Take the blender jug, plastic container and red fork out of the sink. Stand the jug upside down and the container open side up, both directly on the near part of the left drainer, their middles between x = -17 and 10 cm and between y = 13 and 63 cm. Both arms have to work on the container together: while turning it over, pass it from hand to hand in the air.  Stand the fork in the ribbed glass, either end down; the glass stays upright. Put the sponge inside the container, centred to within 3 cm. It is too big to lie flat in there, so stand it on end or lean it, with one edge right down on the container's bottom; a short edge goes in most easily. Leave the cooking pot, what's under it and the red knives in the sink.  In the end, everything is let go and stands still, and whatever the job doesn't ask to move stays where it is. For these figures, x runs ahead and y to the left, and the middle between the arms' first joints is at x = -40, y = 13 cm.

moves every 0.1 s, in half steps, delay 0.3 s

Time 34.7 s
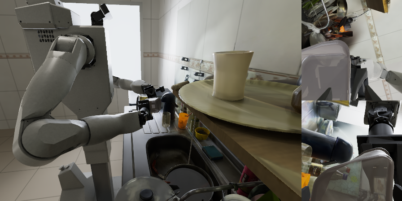C520 R495588476518508598479403512086e422560337 L502574483516499401469405496035e406578601

L509496479
L505496479e520496499
L503498480e522492503
L506496485
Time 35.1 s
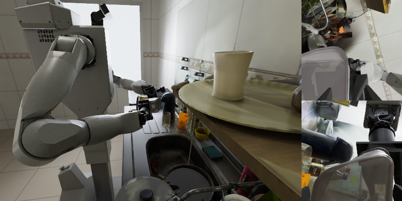C520 R495588476518508598479403512086e422560337 L504573479516499401468405495035e411577601

L511496492
L508498489
L503500490500500500465
L503498494500500500465e510496501
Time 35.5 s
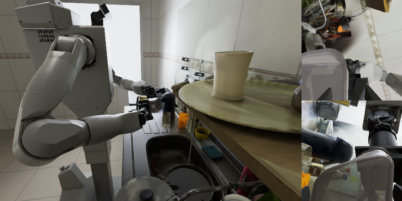C520 R495588476518508598479403512086e422560337 L503574475515499401469405496035e413577600

L504500499500498500479e507494505
hold
hold
hold
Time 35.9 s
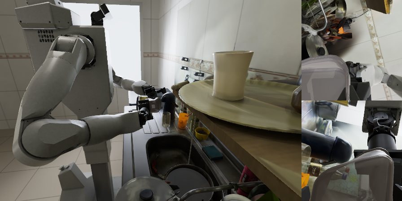C520 R495588476518507598479403511086e422560337 L504574474516500401468405495003e415578600

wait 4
R500500500500500500514
hold
hold
hold
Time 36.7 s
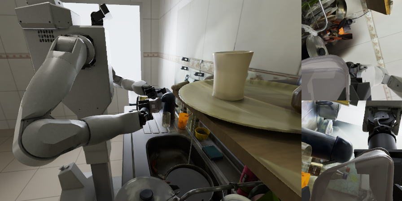C520 R495588476519508598479403512086e422560337 L505574474516499401468405495003e415577600

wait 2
R496496471
R491496440502500502500
R488500419
R492506444
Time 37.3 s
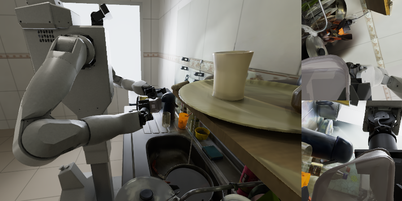C520 R495588476519507598479403511089e422558336 L505574474517499401469405496003e415577600

R507508455497500518500 L497516506515498496498e505482519
R520502450501502533500 L494532513527494492498e502472529
R528504446500500538500 L495536521534492487498
R536508449499500536500 L494536523532492489498
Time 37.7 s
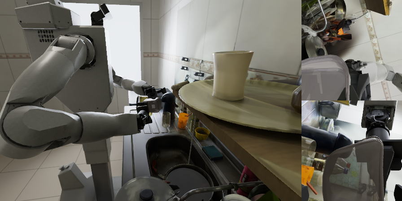C520 R494587465518507598482402511089e422546329 L505574474517500401469405495002e415577601

R535508459501500536500 L493536519532492489498
R536500465503500535500 L493534519532494489498
R536500463503500535500 L489536517532494491498
R539502459501500536500 L493536519532492489498
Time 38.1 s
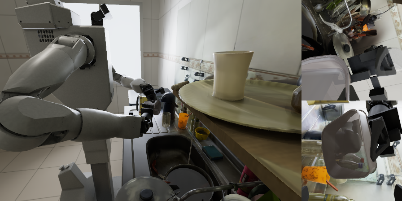C520 R499588456516510598509401509089e424539326 L504582477523521405463412471002e414572605

R536504461501500536500 L493534517532492489498
R536502463503500535500 L491536517532494491498
R536500463503500535500 L491534517530494488498
R536502461501500536500 L493534517532494489498e490506497
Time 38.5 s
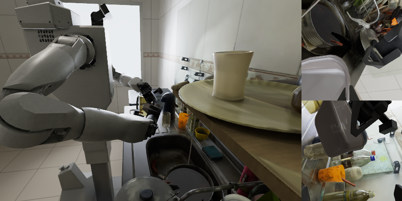C520 R505588449513512598535407506089e427537326 L503590481530541414459424449002e413569608

R538500461501500535500 L491534517532492491498e491510493
R540496460503502535500 L490536513530492490498
R540496462503502535500 L487536508530494490498
R540498462503502535500 L486540510530494490498
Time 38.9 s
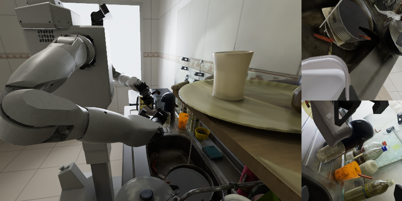C520 R510589442509513599559420505089e429536326 L502598486538558428457442431002e413569609

R542496462503502535500 L488540510530494490498
R542496462503500535500 L490544511530494490498
R540498462503500535500 L487554508532494491498
R544498462503502535500 L487560508532494491498
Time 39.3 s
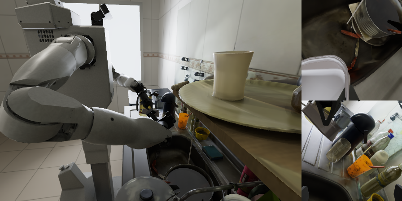C520 R516590435505513599579439504089e433535326 L502606491547569445458463417002e412571608

R537500467503502533500e506524511 L487566506527494492498
R535500471501502531500e504526511 L491572507525494494498
R523504479503504523500 L493558505519494495498e482532469
R513512480501502522500 L494558501517496496498e477534466
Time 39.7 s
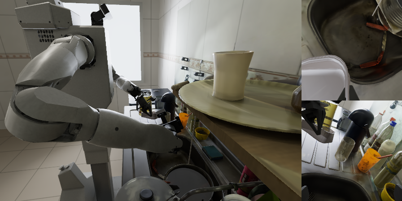C520 R523590427501512599592461504089e436536327 L500616494555576465461486409002e411574604

R519504479502500525500 L490568502517496496498
R526500478503500523500 L490570502517496496498
R522496485502502512500 L492544501510496498498
R514498490500502510500 L495534495e477520478
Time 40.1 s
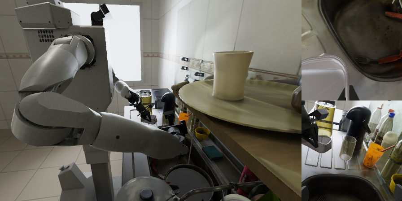C520 R527591423500511599598479503089e437539329 L499628496560577478464502407002e409579599

R510500489500500512500 L499532494e473520478
R512502488500500512500 L496536497
R514500490501502508500 L490534497
R509500493501502508500 L493526495
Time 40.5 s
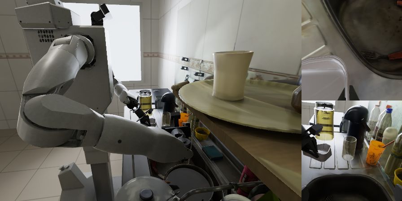C520 R530590420499510600599489502089e438541330 L499637497562577485466509407002e406583595

R507500495501500506500 L499518496e482514483
R507500493501500506500 L499516496e479516481
R507498493 L493520495502500500498
R507498495501500506500 L489522494
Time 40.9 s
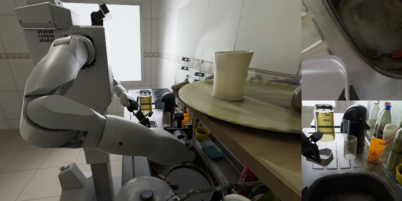C520 R532591418498509600600496502089e439541331 L498642497561578485465509407002e404584594

R505500495 L493518495
R507500497 L497508495
L499504496e487508490
L499500494e487508490
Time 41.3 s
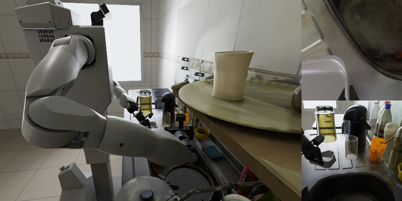C520 R532591417498509600600499502089e439542331 L498645497562577486466510407002e402586591

L495502493
L495504495
L494504497
L496502497
